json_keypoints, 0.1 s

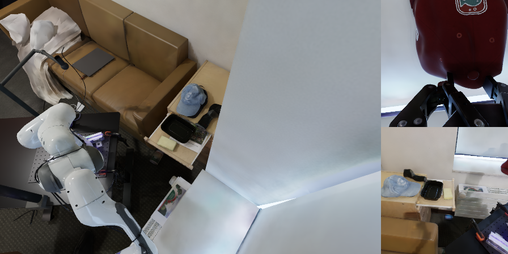R 459 -734 169, 20 -30 -94, 82 58 -1, 46. Camera 622 -485 1258, 4 45 -89, 100 -7 0
{"arm": {"points": [436.0, -698.1, 281.4, 432.6, -752.5, 169.6, 486.1, -714.7, 168.8]}}

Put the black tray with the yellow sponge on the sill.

{"arm": {"points": [437.8, -697.8, 283.4, 435.8, -751.7, 171.4, 488.9, -713.9, 171.2]}}
